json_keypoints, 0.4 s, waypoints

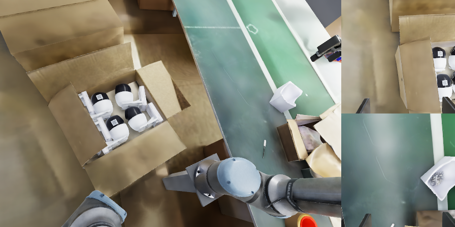R 236 -729 346, 0 1 -100, -26 -96 -1, 87. L 469 326 301, 27 -6 -96, 7 -99 9, 87. Camera 123 54 727, 25 -36 -90, -41 -88 24
{"right": {"points": [235.4, -729.8, 465.8, 249.7, -677.5, 346.2, 221.4, -780.7, 345.5]}, "left": {"points": [436.4, 333.3, 415.8, 472.9, 272.2, 305.2, 465.3, 379.0, 295.9]}}

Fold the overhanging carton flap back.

{"right": {"points": [235.3, -729.8, 465.9, 249.5, -677.6, 346.2, 221.2, -780.8, 345.6]}, "left": {"points": [530.4, 246.2, 272.6, 547.5, 192.2, 154.0, 533.5, 298.7, 152.1]}}
